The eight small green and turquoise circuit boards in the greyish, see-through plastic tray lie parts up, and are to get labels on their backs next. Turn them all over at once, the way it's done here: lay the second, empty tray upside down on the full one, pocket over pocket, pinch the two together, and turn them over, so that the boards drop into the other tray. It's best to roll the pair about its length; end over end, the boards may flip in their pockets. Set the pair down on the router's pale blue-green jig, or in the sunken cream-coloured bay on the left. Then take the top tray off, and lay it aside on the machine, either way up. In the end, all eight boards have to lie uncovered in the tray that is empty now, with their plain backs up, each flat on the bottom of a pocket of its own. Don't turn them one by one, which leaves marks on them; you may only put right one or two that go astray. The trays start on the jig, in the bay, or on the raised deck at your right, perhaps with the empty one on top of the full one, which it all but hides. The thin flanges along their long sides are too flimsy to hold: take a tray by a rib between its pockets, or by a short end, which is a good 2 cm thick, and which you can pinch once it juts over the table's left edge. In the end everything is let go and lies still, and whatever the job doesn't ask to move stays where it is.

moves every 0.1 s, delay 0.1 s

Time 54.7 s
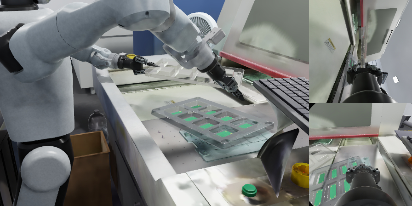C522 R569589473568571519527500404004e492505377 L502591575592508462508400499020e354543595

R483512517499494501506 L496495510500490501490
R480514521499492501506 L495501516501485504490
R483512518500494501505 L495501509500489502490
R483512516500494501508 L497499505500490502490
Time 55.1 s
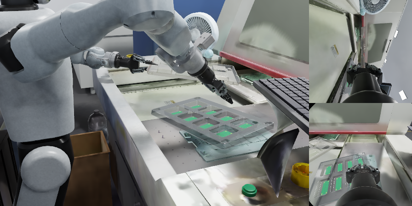C522 R562594480565572525536500407012e494505380 L500590580597511479511401500020e342555588

R479514521500492501507 L497504512501485505490e485521483
R482513517499494501505 L497503505500490503490e488522485
R482513516499494501509 L498501503500491503490
R479514521500493501508 L497507510500486506490
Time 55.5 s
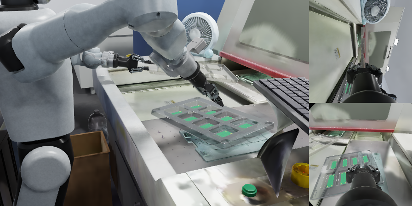C522 R555598487562572530543500410019e495506383 L499591584599516496516401502020e338561582

R482512517500494501506 L498503503500490504490e496515491
R483512517500494501508 L498505501500491504490e499519491
R482512518500494501507 L498507508500488505490
R482513517499494501505 L498506503500491504490
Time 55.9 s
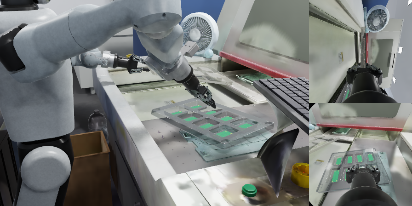C522 R548602494559573535550500414029e497507386 L498593588596523513522403505020e337566580

R487509513499495500509 L502510500500496504490e505512498
R490507511500496500508 L503516500500499504490e506515498
R490507509500497501505 L503516502499499504490
R492506507500497501500 L502515503499499504490
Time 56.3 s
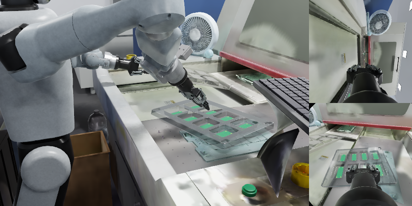C522 R544606498556574538556500417038e499508390 L499597588594528519527404507020e339570579

R493504507 L502511502500499503490e504511497
R494504505e501497506 L501510502e502515494
R495504505500498500500 L501508502499499502490
R496503503 L500508502
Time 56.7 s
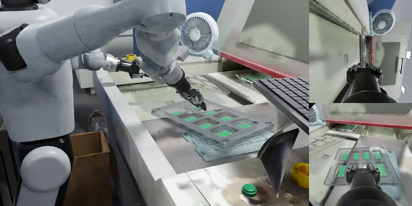C522 R541607501555574539557501418039e500508391 L500601589593531519530405508020e340574579

R497503503 L500507502e502509496
R496503504 L501507502500499502490e502511495
R496504503500499500500 L501507502
R497503502 L500504502
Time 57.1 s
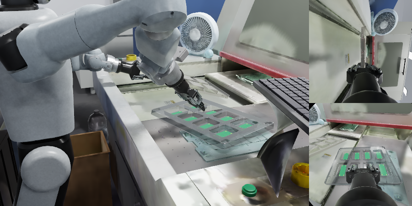C522 R540608502555574540558500419039e500508392 L500603589592533520532406509020e341576578

R498502501 L499503502
L500502502
L500502502
L499501502
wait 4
R504512503499499501500 L499506501501500502490
R508525505 L499512501501499503490
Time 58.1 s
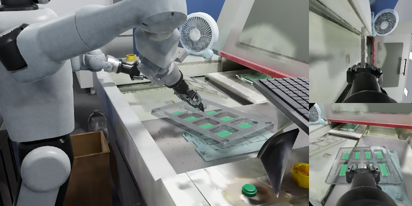C522 R540609502554574540559501420039e501508393 L500604590592533520532406508020e341577578

R510526502 L499510500500500503514
R508520501 L500504499500500501514
R507514502 L501509500499500503520e504508498
R506513502 L502517500498500505513e507509499
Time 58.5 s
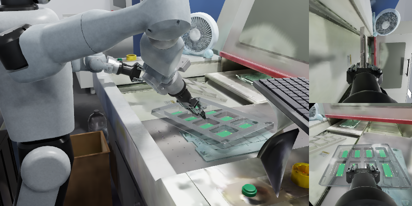C522 R542617504553575540560501420039e503512397 L500607590591536521535407508032e342576579

R504507501500500500461 L503520501498500506517
R503502500500500500461 L503521500499500507512
R502499500500500500472 L503520501499500507517
R502499499500500500480 L502520500498500506511e510507502
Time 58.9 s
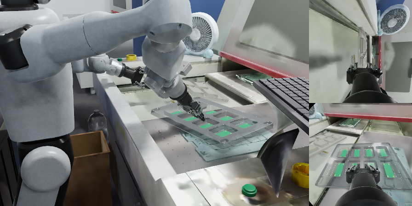C522 R543620504553575540560501420021e504514398 L501614590587544520543410510051e346578580

R502499499500501500480 L502521501498500506516e509510500
R502499499500501500480 L503521500498500506511
R502495499 L502519501499500505512
R501490500 L501518500499500505507
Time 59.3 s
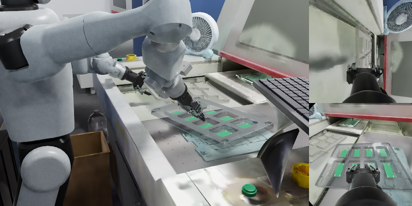C522 R543620504553575540560501420021e504513398 L502622590584551519550414512069e350581581

R501482500 L501518500499500504509
R501477502 L502516501499500503506e506509497
R508484488501503499490 L499515500498500508500e511506502
R515492475501507499490 L498512499497500512500
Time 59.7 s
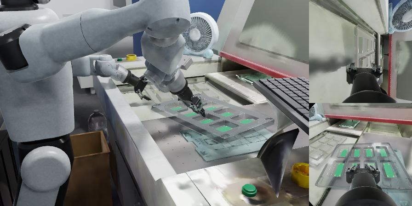C522 R544615503553575540559501419021e502511396 L502629591580557519555418513078e353582581

R513498476501506500490 L500504500498500509500
R512498477502506500490 L494505499498500507496
R514498472502507500490 L488506497498500508500
R512498477501506499490 L491503497499500506500
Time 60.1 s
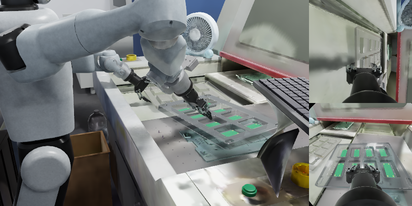C522 R549614493556575536552502414021e500511389 L500631590572568517566426516077e357582584

R513497477501506499490 L492500496499501504500e499504497
R514497473501507500490 L486503494498501505500e495504495
R514498476501506500490e493497487 L489501496499500503500
R513498477501506500490 L490496495499500503495
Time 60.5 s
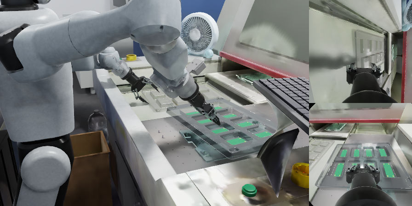C522 R554614483559574531544503410021e497512382 L496632590567572516571431517075e356581584

R516498472501508499490 L486493495499500504495
R513498477501506499490 L490492496
R507503489 L494482496e498504496
R504506496501501500490 L494471497e500505497
